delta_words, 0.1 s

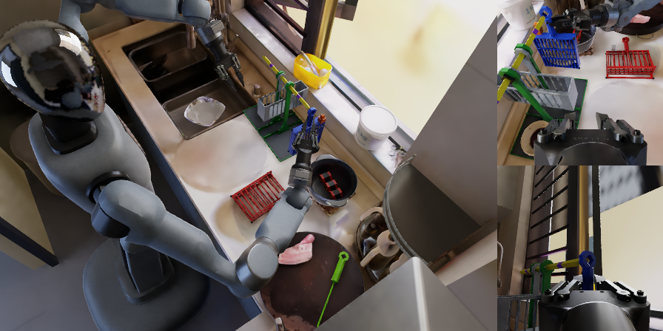R 214 963 803, 20 -33 92, 98 0 -21, 18. L -34 956 947, 47 79 -40, -75 11 -65, 34. Camera 1413, 0 84 54, 100 0 0

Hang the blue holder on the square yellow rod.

R left 2 down 1 away 6 tipaway 0 close 18 L right 0 open 1
